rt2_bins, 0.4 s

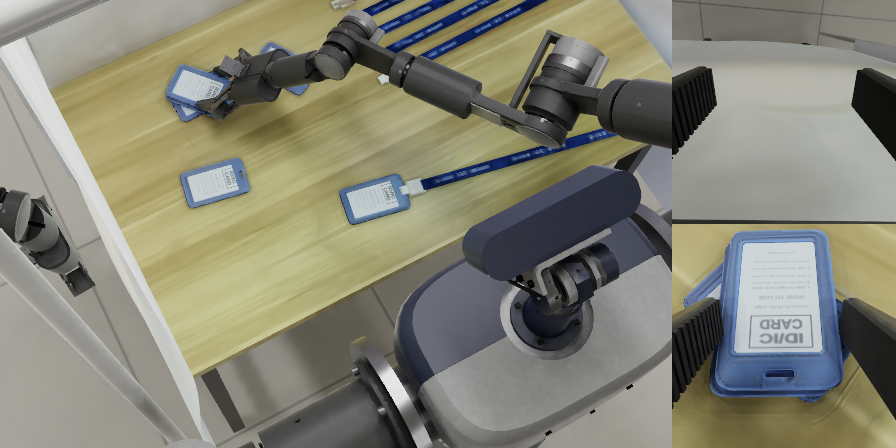R 710 103 27, 55 44 -72, 63 -77 1, 64. L 455 422 226, 25 -2 -97, 97 6 25, 74. Camera -137 310 1518, 32 -17 -93, -48 -88 0

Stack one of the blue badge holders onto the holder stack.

0 126 131 127 128 127 130 0 128 128 128 128 128 128 2
